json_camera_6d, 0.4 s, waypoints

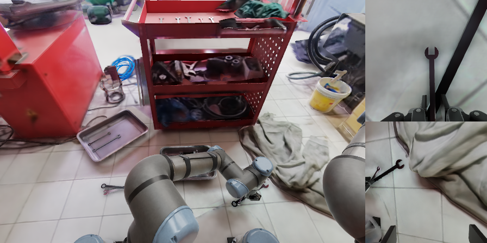R 683 222 747, -39 64 66, 92 25 30, 88. L 308 383 929, -1 69 72, 80 44 -40, 21. Camera 959, 1 -69 -73
{"right": {"position": [0.683, 0.222, 0.747], "rotation": [-0.029, -0.727, 0.686, 0.921, 0.248, 0.301], "gripper": 0.088}, "left": {"position": [0.308, 0.383, 0.929], "rotation": [0.599, -0.575, 0.558, 0.801, 0.441, -0.405], "gripper": 0.021}}

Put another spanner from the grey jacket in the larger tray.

{"right": {"position": [0.683, 0.222, 0.747], "rotation": [-0.028, -0.726, 0.687, 0.920, 0.249, 0.301], "gripper": 0.088}, "left": {"position": [0.306, 0.386, 0.931], "rotation": [0.598, -0.573, 0.560, 0.801, 0.442, -0.403], "gripper": 0.020}}
